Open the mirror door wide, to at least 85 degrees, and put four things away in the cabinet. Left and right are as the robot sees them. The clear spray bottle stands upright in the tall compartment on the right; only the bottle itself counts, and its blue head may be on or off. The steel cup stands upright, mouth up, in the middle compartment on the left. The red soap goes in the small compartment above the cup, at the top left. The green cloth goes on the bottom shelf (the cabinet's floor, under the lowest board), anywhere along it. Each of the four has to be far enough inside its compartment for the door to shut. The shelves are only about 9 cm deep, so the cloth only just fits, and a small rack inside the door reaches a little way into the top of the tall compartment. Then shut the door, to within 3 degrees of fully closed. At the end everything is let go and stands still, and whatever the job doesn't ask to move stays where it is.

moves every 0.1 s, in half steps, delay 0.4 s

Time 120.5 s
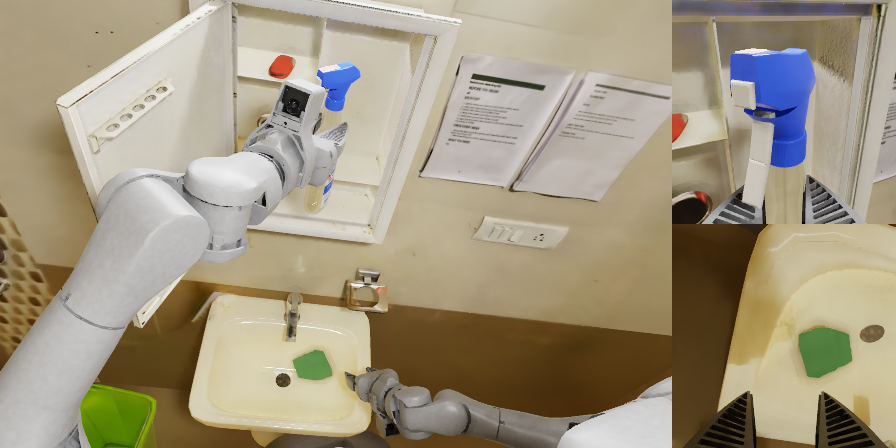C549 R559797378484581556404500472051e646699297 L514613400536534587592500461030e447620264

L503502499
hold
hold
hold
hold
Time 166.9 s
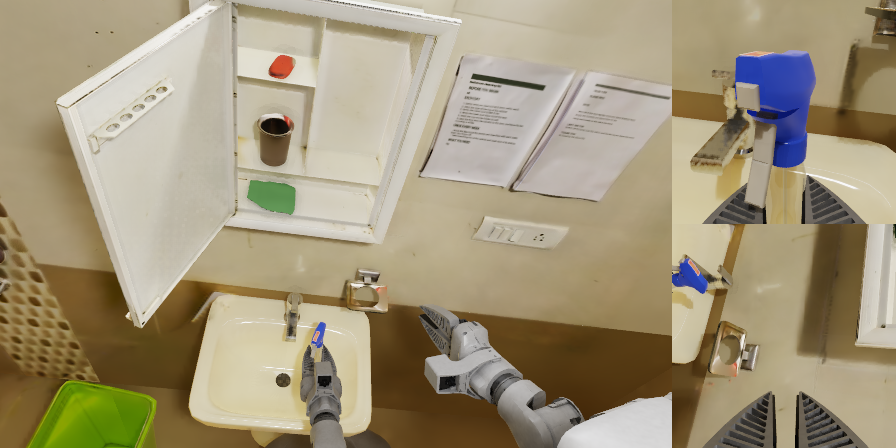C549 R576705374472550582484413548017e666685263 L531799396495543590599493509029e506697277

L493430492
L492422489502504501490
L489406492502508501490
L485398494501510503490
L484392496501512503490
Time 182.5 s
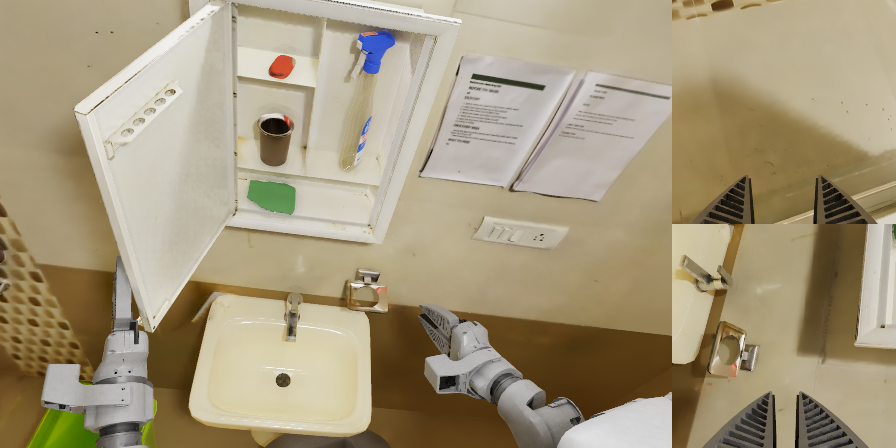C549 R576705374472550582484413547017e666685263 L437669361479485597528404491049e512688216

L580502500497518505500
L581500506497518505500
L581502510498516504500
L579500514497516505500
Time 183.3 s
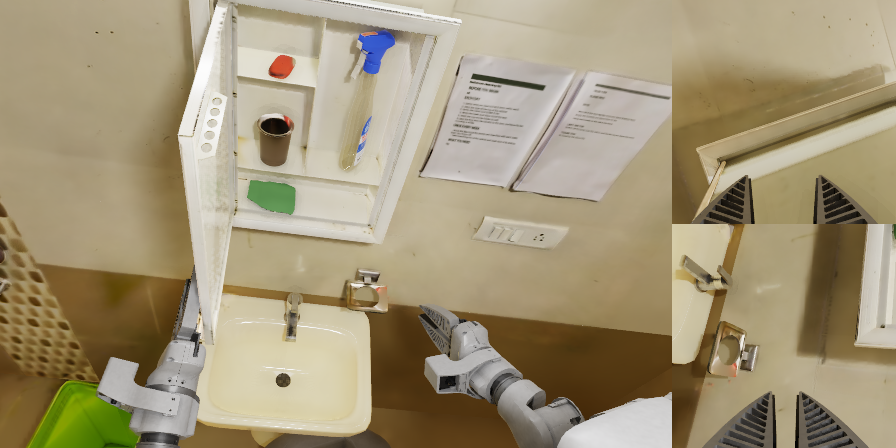C549 R576705374472550582484413547017e666685263 L466670362503487599530406487049e513684210

L572496530497514523500
L570494534496512528500
L568496535495512529500
L566494538497512530500
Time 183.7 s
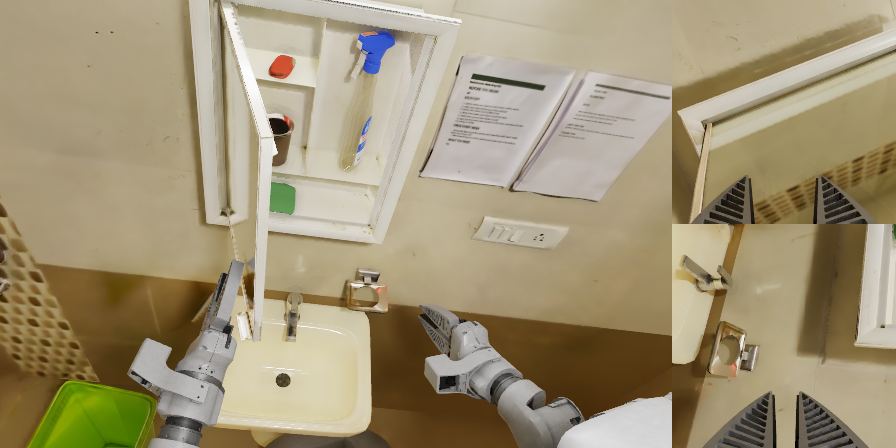C549 R576705374472550582484413547017e666685263 L480670367515490598536408486049e510684211

L563496543497510530500
L558494548495510529500
L554494548495510529500
L552494551497510530500
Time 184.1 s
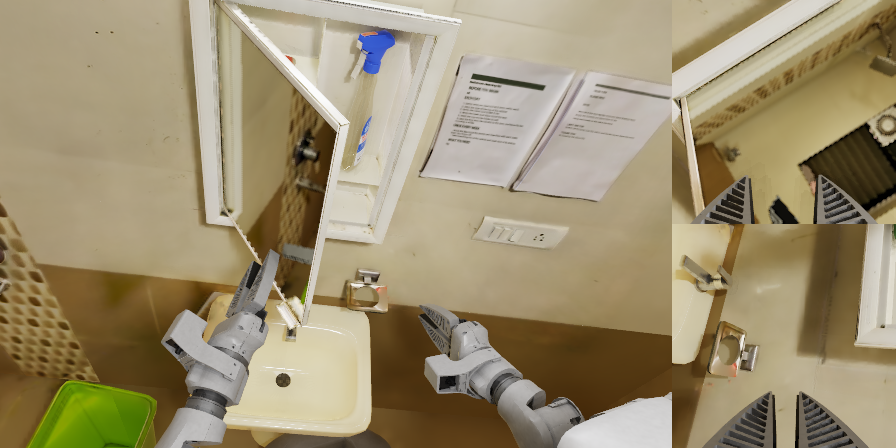C549 R576705374472550582484413547017e666685263 L494670374523497597552416485049e506686215

L550494555497510530500
L545494556497510530500
L542494557497510530500
L534494555497508526500
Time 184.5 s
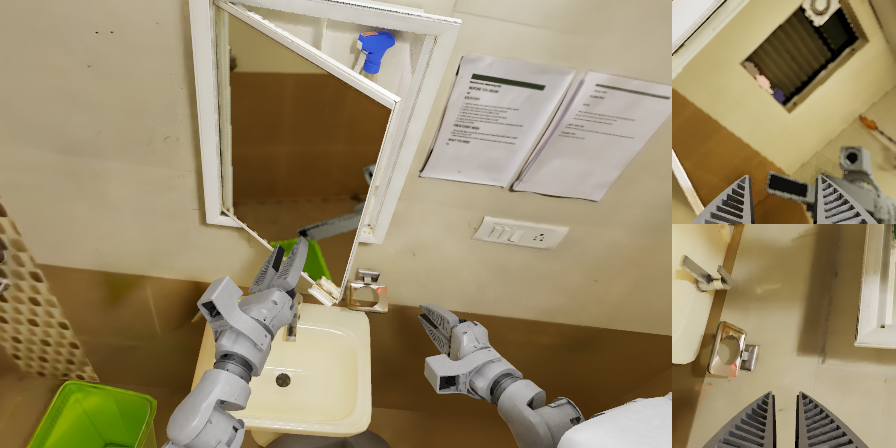C549 R576705374472550582484413547017e666685263 L505671384529506595567427484049e497688224

L529494552497508523500
L520496547498506517500
L516494543500504512500
L510498535500502509500
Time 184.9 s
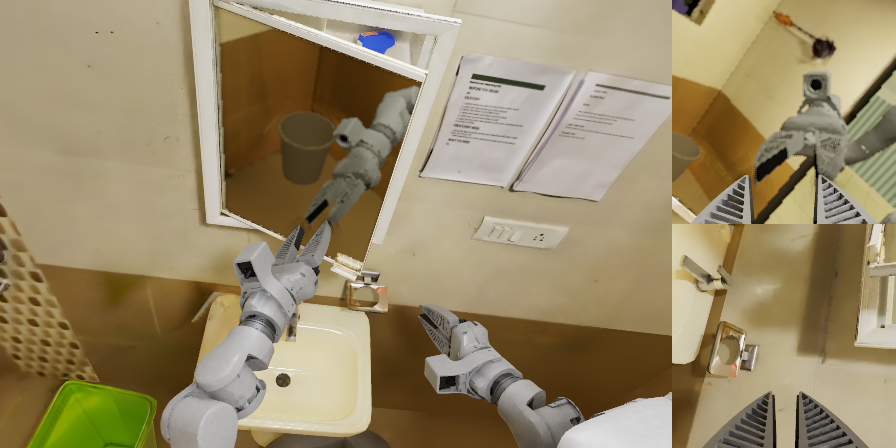C549 R576705374472550582484413547017e666685263 L514671396533515593579441482049e487689239

L511498531499502506500
L505498523
L502498517
L502502513
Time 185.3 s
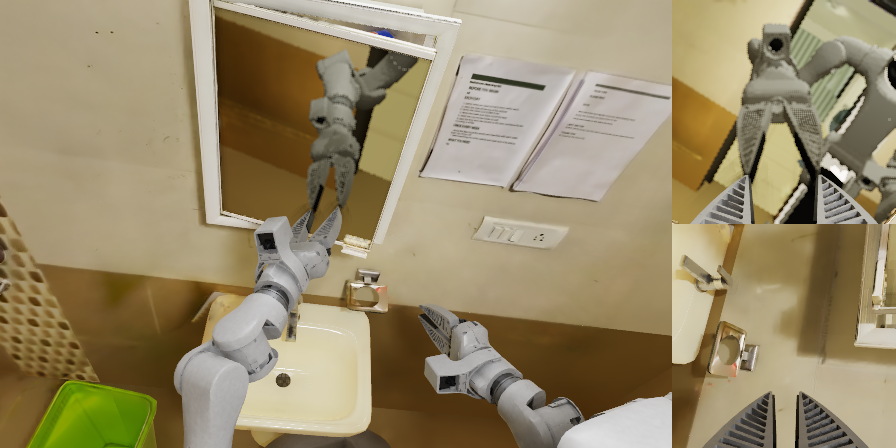C549 R576705374472550582484413547017e666685263 L519670405534520592584450479049e481689252

L504502514
L502502508
hold
hold
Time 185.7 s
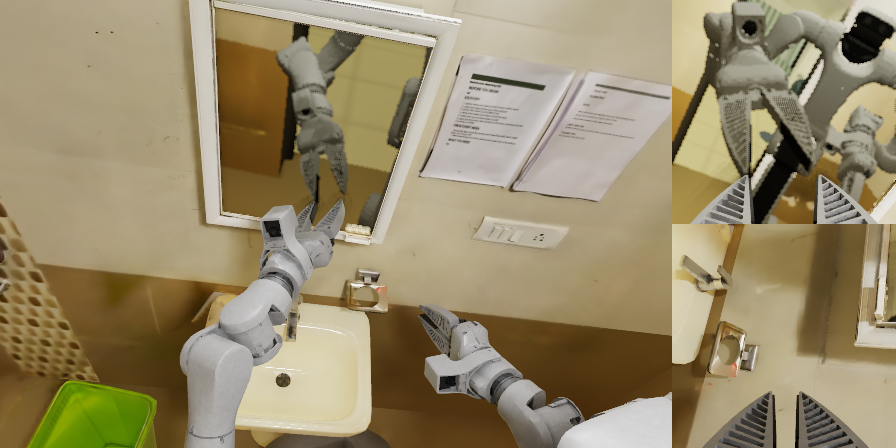C549 R576705374472550582484413547017e666685263 L520670410535521592585451479049e480688258

hold
L496490486
L492480473
L490474456
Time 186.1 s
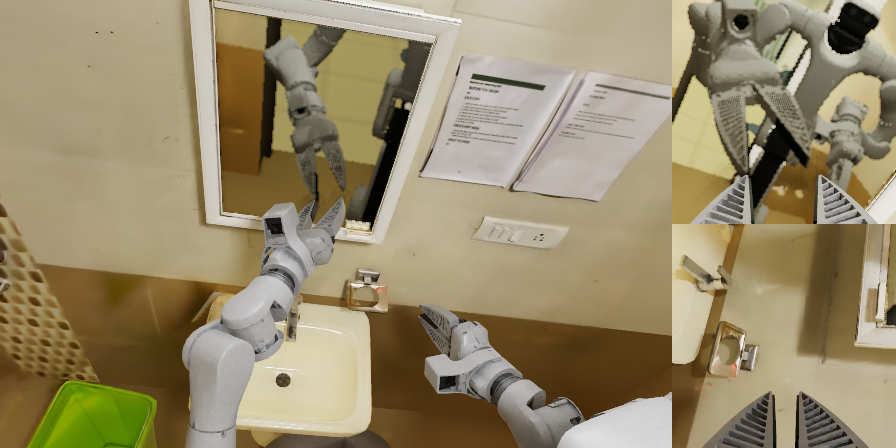C549 R576705374472550582484413547017e666685263 L520670411534521591585451479049e480688259

L488472448
L487472445e476478455
L488474446e471472452
L486480458
L492486468
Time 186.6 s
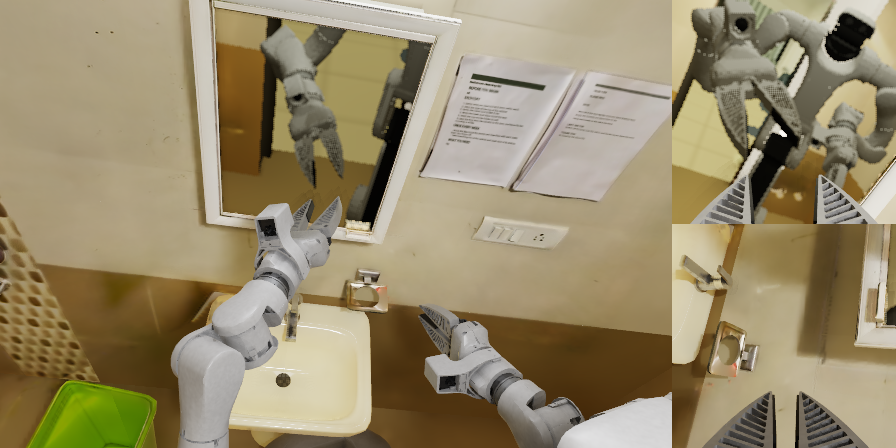C549 R576705374472550582484413547017e666685263 L517664405534520592585451479049e479687256

L499496481
L503504490e493492487
L503504495e494492490
L504500497
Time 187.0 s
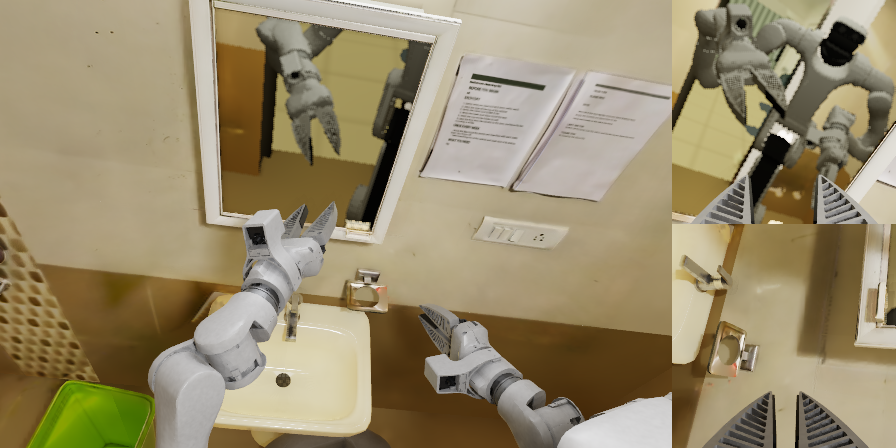C549 R576705374472550582484413547017e666685263 L514658396534520592585451479049e475684249

L504500497
L504500497
L504500497
hold
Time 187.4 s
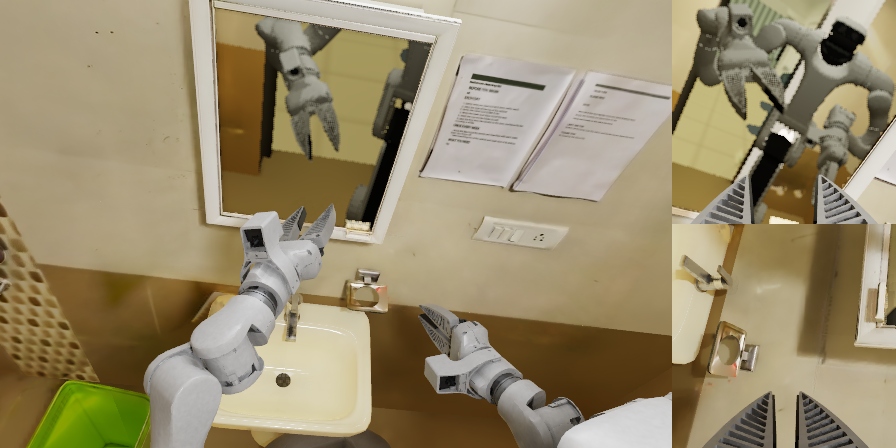C549 R576705374472550582484413547017e666685263 L514658395534521592585451480049e474682247

hold
hold
hold
hold
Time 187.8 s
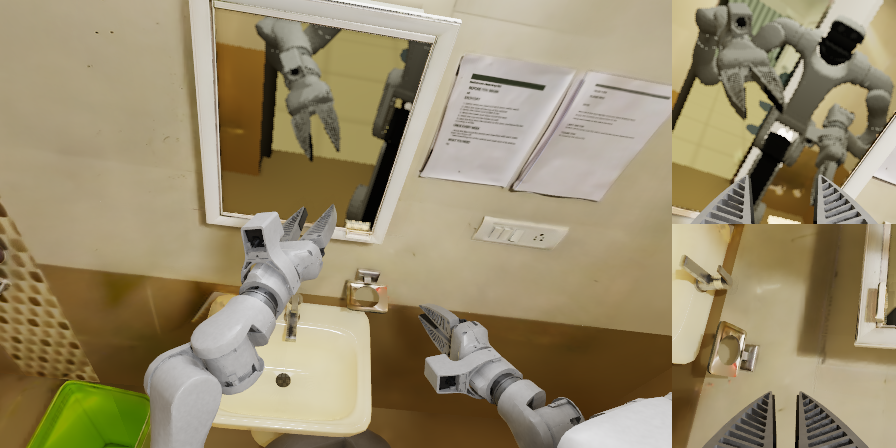C549 R576705374472550582484413547017e666685263 L514658395535521591585451479049e474682247

hold
hold
hold
hold
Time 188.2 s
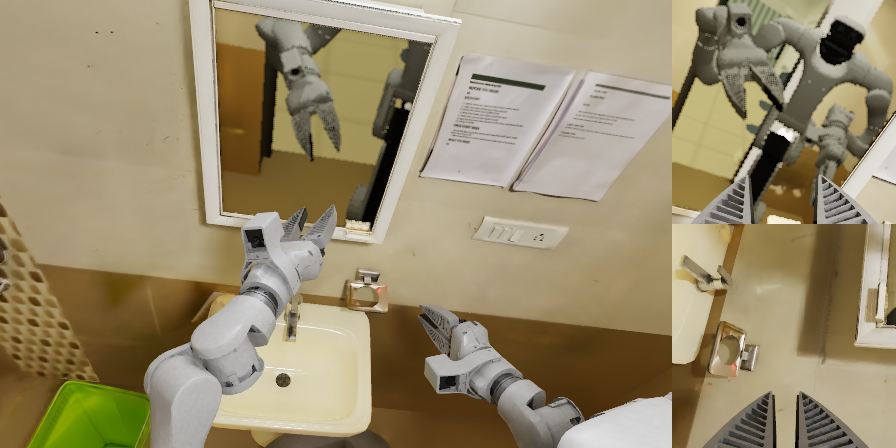C549 R576705374472550582484413547017e666685263 L514658395535521591585451479049e474682247

hold
hold
hold
hold
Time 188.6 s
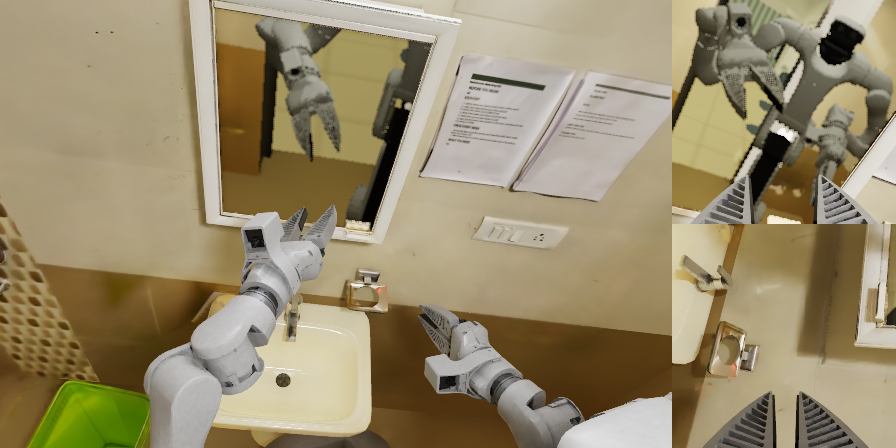C549 R576705374472550582484413547017e666685263 L514658395535521591585451479049e474682247

hold
hold
hold
hold
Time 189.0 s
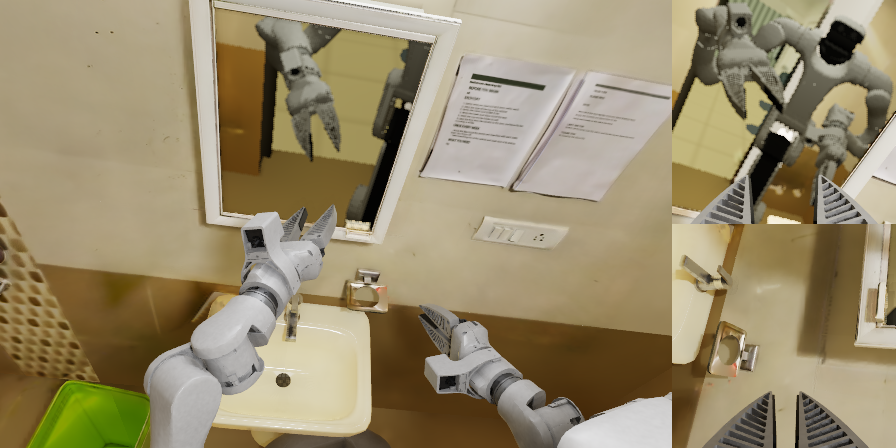C549 R576705374472550582484413547017e666685263 L514658395535521591585451479049e474682247

done
